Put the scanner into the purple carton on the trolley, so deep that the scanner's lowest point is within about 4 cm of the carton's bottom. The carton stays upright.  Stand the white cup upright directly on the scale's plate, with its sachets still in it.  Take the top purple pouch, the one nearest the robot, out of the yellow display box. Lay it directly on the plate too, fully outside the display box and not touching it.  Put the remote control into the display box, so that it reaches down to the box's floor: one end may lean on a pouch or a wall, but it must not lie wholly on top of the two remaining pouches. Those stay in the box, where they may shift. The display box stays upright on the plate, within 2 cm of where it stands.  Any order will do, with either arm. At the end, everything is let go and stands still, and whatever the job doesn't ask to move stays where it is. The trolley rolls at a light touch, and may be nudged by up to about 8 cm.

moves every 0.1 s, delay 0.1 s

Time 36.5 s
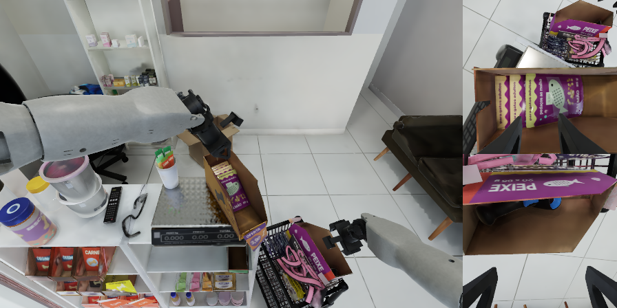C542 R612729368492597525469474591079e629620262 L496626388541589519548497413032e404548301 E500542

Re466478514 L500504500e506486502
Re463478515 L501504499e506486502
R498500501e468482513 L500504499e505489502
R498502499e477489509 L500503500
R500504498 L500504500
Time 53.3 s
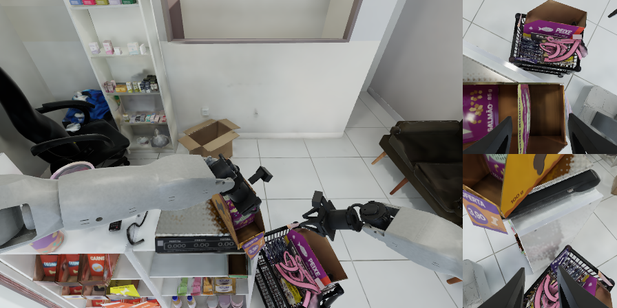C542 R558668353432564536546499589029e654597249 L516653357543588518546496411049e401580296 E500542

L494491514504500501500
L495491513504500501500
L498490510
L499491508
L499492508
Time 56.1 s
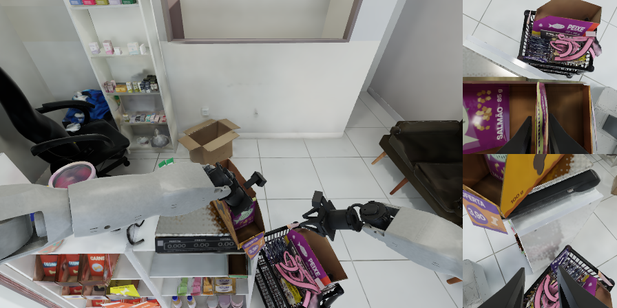C542 R558668353432564536546499589029e654597249 L513663362541588523547501412015e402585295 E500542

L501500498500500500489
L501500499500500500490
L500500499500500500490
hold
L501496499
L501492498501500501491
L501481497504500502491
L504471494506500502491
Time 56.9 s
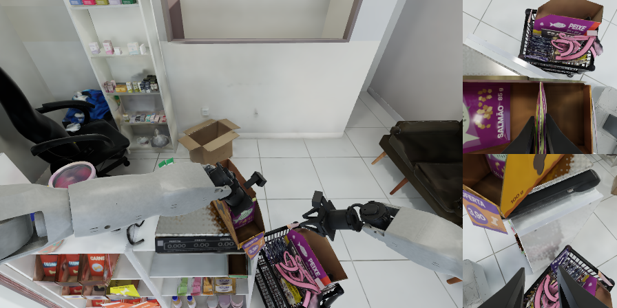C542 R558668353432564536546499589029e654597249 L513662362540589524547502412010e402585295 E500542

L507460489509501504491
L507455487512501506491
L511452481514501507491
L513452477515501507491e499477508
L514454473516501507491e503463515
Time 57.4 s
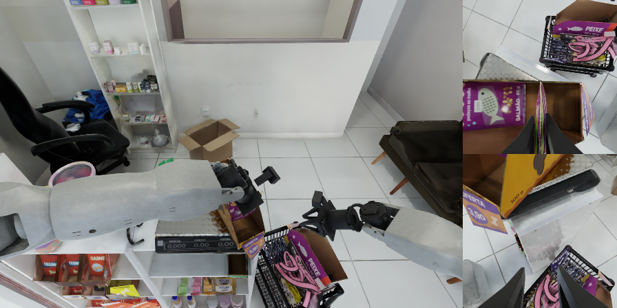C542 R558668353432564536546499589029e654597249 L516644356530586541546525415010e400581295 E500542

L513449475518501509491e508454519
L509446477519505508491e502458513
L503449477519508506491
L485468481515509504491
L468486484510509504491
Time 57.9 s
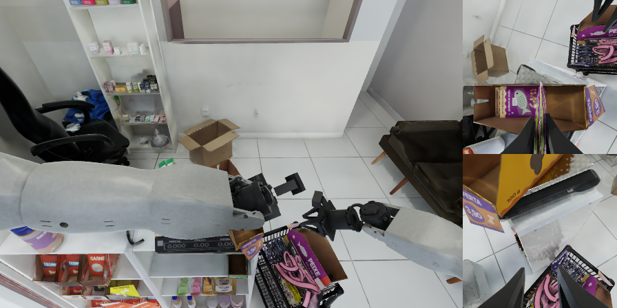C542 R558668353432564536546499589029e654597249 L520623343526573563536553423010e399566299 E500542

L466494491507506503491
L467491493507507501491
L469488493509510500491e461496463
L466490489508510501491e457506454
L458499491508508502491
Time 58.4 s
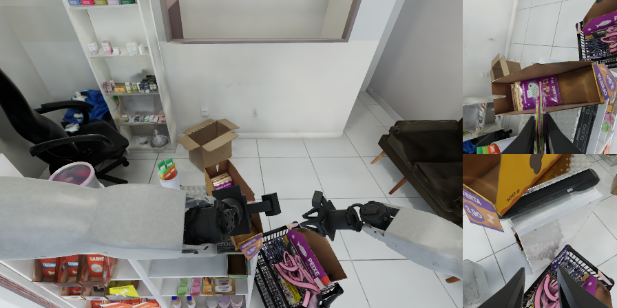C542 R558668353432564536546499589029e654597249 L505621337533566568520565427010e384560285 E500542

L455507489506509502491e457509441
L462505491505508502491e464508446
L464508502506507501491e472508452
L465515510506505501491
L473515509503503501491
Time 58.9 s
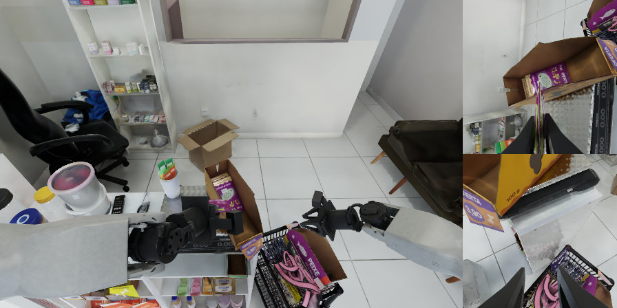C542 R558668353432564536546499589029e654597249 L490623334541560569508573432010e368564264 E500542

L480516517502501501491
L485514525504501499491e499514491
L486518527504501499491e500518493
L488519516e500517492
L485525515500500501491
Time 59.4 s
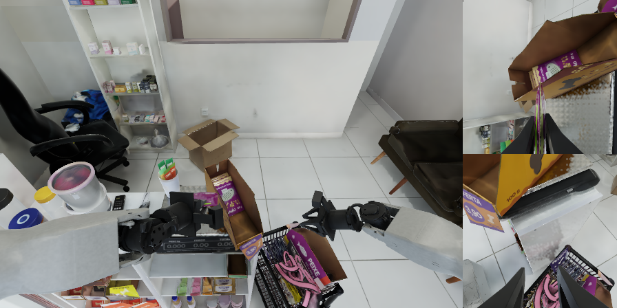C542 R558668353432564536546499589029e654597249 L480631346543555571505578437010e365568258 E500542

L485526518501501501491
L485520525503501500491
L489510520503500500491e502515496
L491512518503501500491e503519494
L490521518e504521495
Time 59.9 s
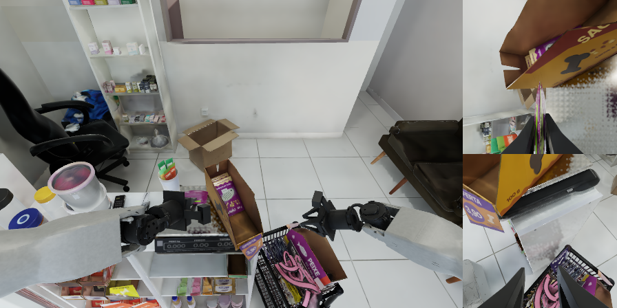C542 R558668353432564536546499589029e654597249 L473640356543553573504580440010e366573258 E500542

L485533520501502500491
L485527513
L492521511
L496517517502501499491e508518502
L496519520503501500491e509521503
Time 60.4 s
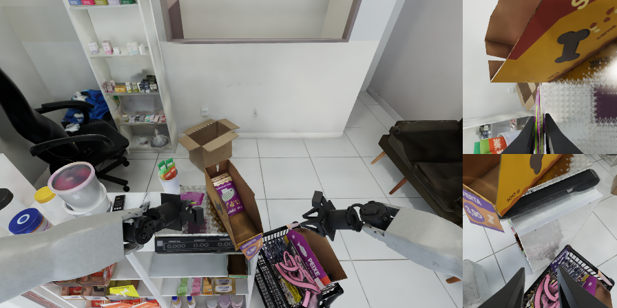C542 R558668353432564536546499589029e654597249 L468652363545552573503580441010e368581257 E500542

L494530513e509521501
L496536503
L500528500
L502515503
L502506506
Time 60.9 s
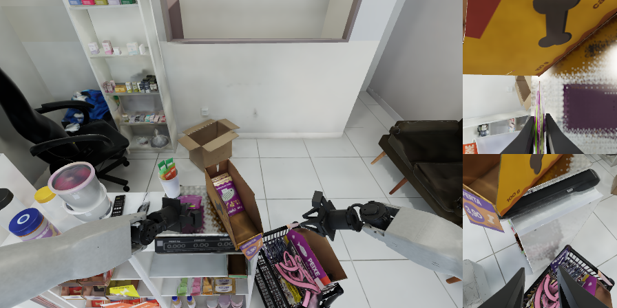C542 R558668353432564536546499589029e654597249 L464665368543553573502580440010e372588259 E500542

L502505504
L501506502
L500506501e503508497
L500506501e503508497
L501506499
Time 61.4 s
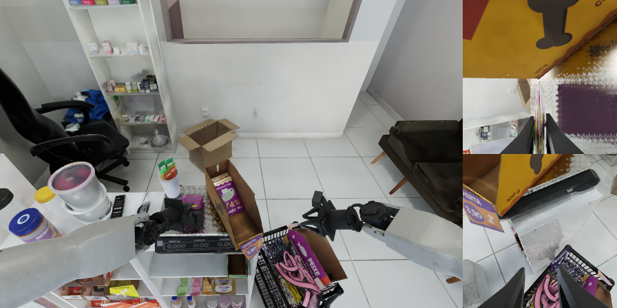C542 R558668353432564536546499589029e654597249 L465668370544551573502581442010e373591260 E500542

L502507498
L501504500
L501500502
L501499501
L501498500
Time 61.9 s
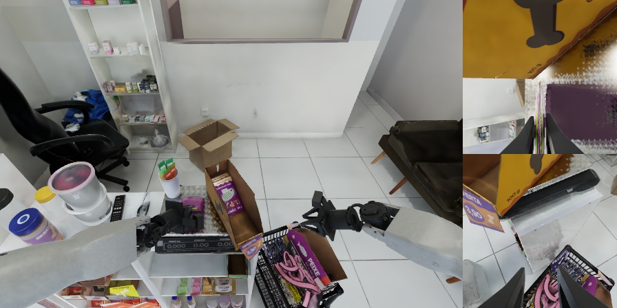C542 R558668353432564536546499589029e654597249 L465671370544552573502581442010e374593260 E500542

L501497500
L501497501
L501497501
L501498500
L501498501
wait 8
L500500498501500500530
L500501497501500500530
L500506492500500500524
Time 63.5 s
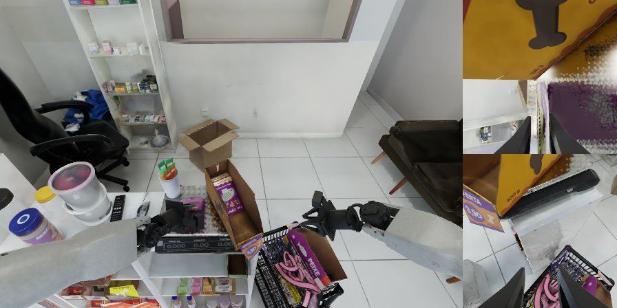C542 R558668353432564536546499589029e654597249 L466670370545550574502582443025e374593260 E500542

L499510489499500500505
L499514486
L500515484
L500515481
L499513480
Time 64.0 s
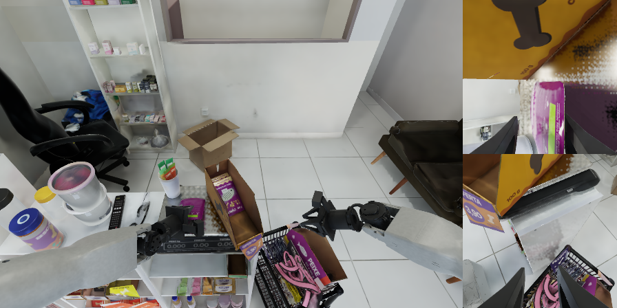C542 R558668353432564536546499589029e654597249 L466675366545549575502583444039e374594258 E500542

L499504477
L499497475
L494492474498498499525
L489489476498495497525
L479492482497491495513e487492477
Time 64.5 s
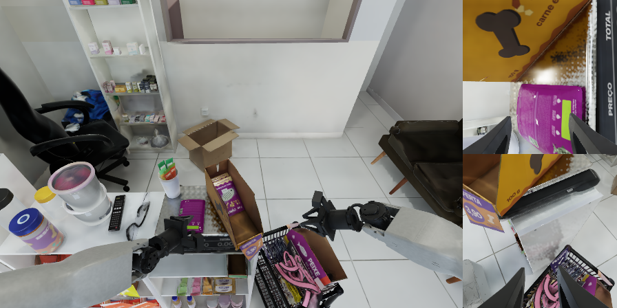C542 R558668353432564536546499589029e654597249 L466674355545549574504582443056e371593252 E500542

L472497486495489494500
L468503488494486492500
L465505490494485491500
L465506491494485491500
L465504492494485491500
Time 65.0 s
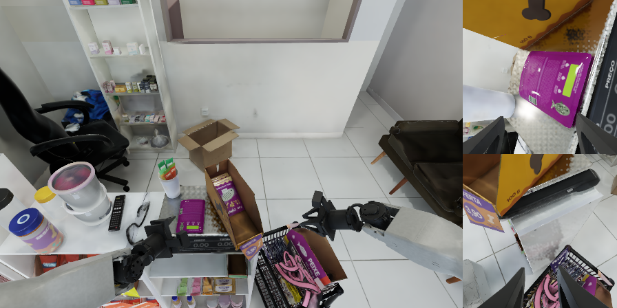C542 R558668353432564536546499589029e654597249 L453672352535548580530576442063e366590243 E500542

L466501493494485490500
L467501492494486490500
L467502492494486490500
L466503492495486490500
L467501492495485490500
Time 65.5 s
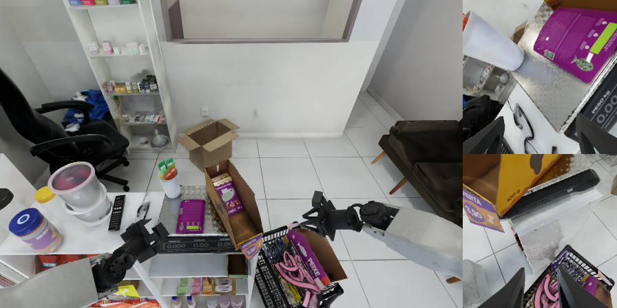C542 R558668353432564536546499589029e654597249 L436671350522549584558562448063e362586237 E500542

L467502492494485490500
L468501493494486490500
L467501494495486491500
L466505497495485491500
L466509500495485490500
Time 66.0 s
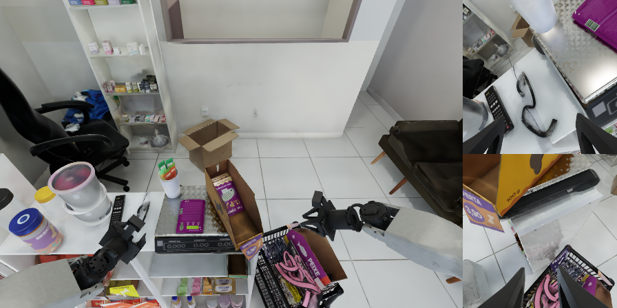C542 R558668353432564536546499589029e654597249 L421671349509553584581545462063e360582232 E500542

L467514505495487490500
L467518509495487491500
L477515507496491494500
L482516508497492494500
L479519510496490492500
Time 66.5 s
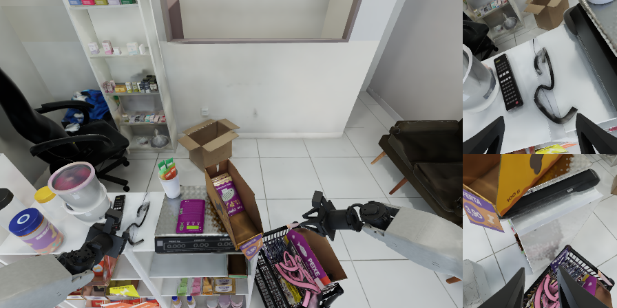C542 R558668353432564536546499589029e654597249 L405677353499558581593530480063e360582233 E500542

L483517510496491493500
L478517510496491494500
L476519511496490492500
L479517510497491493500
L479518510497491493500
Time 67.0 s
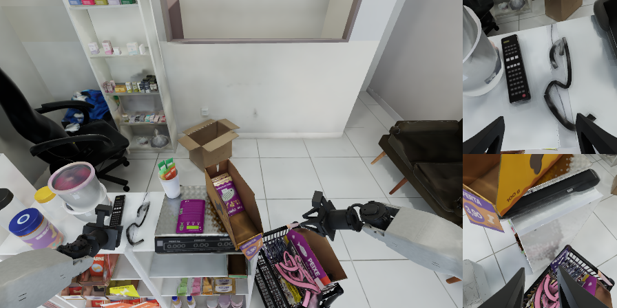C542 R558668353432564536546499589029e654597249 L395684359493563577598518494063e362586236 E500542

L479519510496491492500e506506512
L482517509497491493500e506506512
L489507508499495497500
L492501510500496497500
L491505507498496496500
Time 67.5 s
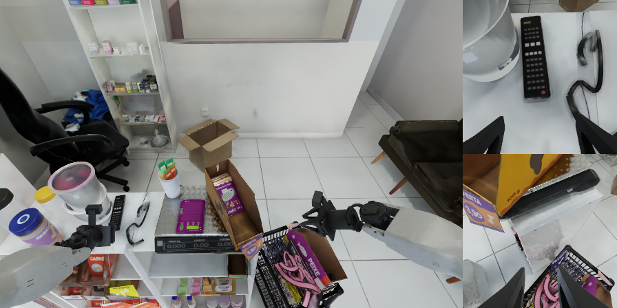C542 R558668353432564536546499589029e654597249 L384693363488567573599508509063e365591240 E500542

L493507506498496496500
L493507504498497497500
L495505503498498497500
L496504502499498498500
L496503503499498498500
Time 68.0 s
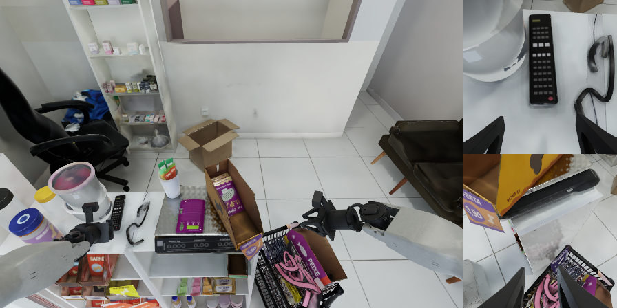C542 R558668353432564536546499589029e654597249 L381695366487569571599503515063e366593242 E500542

L497504503499498498500
L497504503499498498500
L498503502
hold
hold
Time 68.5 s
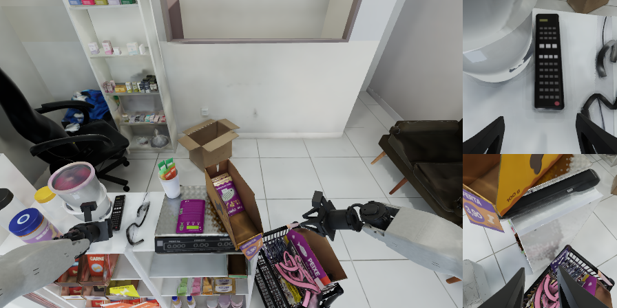C542 R558668353432564536546499589029e654597249 L378697367486570570598501519063e368594243 E500542

hold
L502500499
hold
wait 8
L500501503
L501504506
